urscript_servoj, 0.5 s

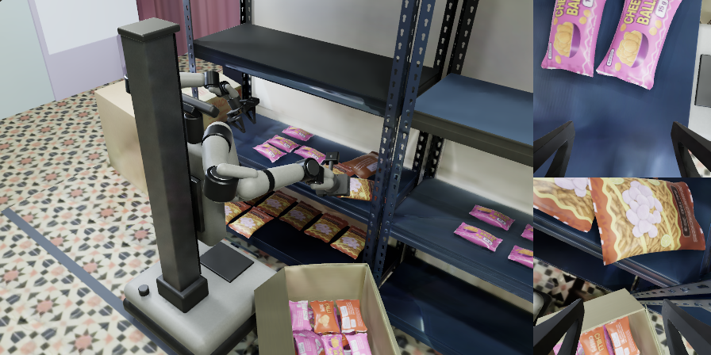R joints -98 133 -96 -131 47 25 -32, 241 -406 659, 67 10 -74, 39 -89 23, 61. L joints -74 78 -59 -128 41 35 -54, 390 134 661, 14 -48 -86, -99 -14 -8, 77. Camera -892 -1052 1592, 63 53 -56, 65 -76 0
servoj([-1.7059, 2.3214, -1.6716, -2.2848, 0.8161, 0.4373, -0.5653]) # right
rq_move(82) # right
servoj([-1.2896, 1.3606, -1.0384, -2.2277, 0.7115, 0.6070, -0.9372]) # left
rq_move(36) # left

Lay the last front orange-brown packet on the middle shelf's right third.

halt
